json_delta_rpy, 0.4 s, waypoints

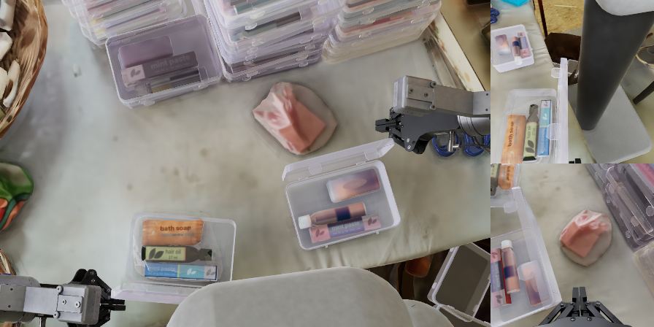R 326 -208 93, 18 64 -75, 96 -27 0, 0. L 136 212 95, -16 -65 -74, -97 23 0, 0. Camera 108 35 1142, 18 -3 -98, -17 -99 0

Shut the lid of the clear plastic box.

{"right": {"position": {"x": -50.4, "y": -1.2, "z": 6.6}, "rotation": {"roll": 0.0, "pitch": -0.1, "yaw": 0.0}}, "left": {"position": {"x": 47.7, "y": -14.8, "z": 3.0}, "rotation": {"roll": 0.1, "pitch": -0.2, "yaw": -0.2}}}
